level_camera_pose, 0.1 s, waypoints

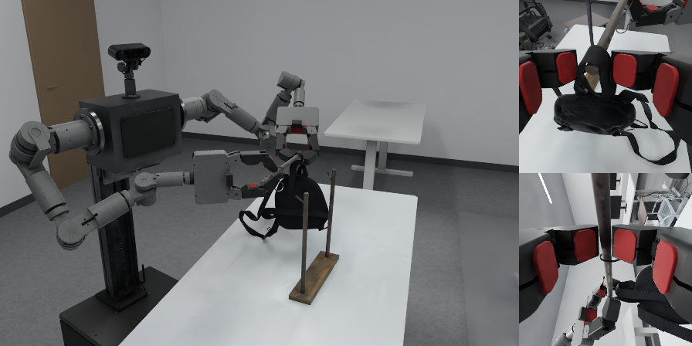R 62 540 1476, 99 0 16, 0 100 1, 2. L 137 565 1684, -11 51 -85, -99 5 15, 15. Base. Camera 953, 0 34 94, 100 0 0
R515635619599500516500600501002 L534641671489551415401505515015 B500500500

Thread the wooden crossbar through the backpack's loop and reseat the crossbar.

R516635619599500515500600501001 L531640662490551414401504515007
